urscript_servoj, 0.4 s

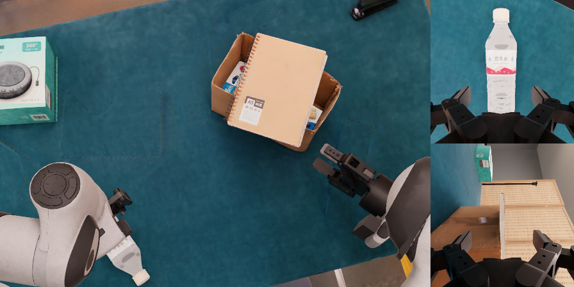R joints -18 19 -28 -158 94 81 51, 387 -298 153, 74 67 0, 0 0 100, 85. L joints -31 -12 16 -162 6 151 90, 352 143 117, 0 -1 -100, -42 91 -1, 85. Camera 118 -33 1252, 29 -6 -95, -21 -98 0
servoj([-0.3217, 0.3369, -0.4832, -2.7570, 1.6437, 1.4220, 0.8814]) # right
rq_move(1) # right
servoj([-0.5441, -0.2119, 0.2758, -2.8273, 0.0977, 2.6288, 1.5629]) # left
rq_move(0) # left

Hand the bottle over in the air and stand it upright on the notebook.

rq_move(0) # right
servoj([-0.5435, -0.1740, 0.2756, -2.8100, 0.1021, 2.6371, 1.5663]) # left
